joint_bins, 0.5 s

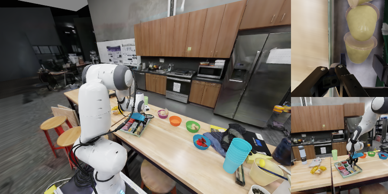R joints 8 11 5 -140 -3 151 9, 470 118 29, -2 -1 -100, -11 99 0, 45. Camera -127 -335 701, 75 49 -44, 52 -85 -5

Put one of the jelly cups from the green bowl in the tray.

128 128 128 128 129 128 127 130
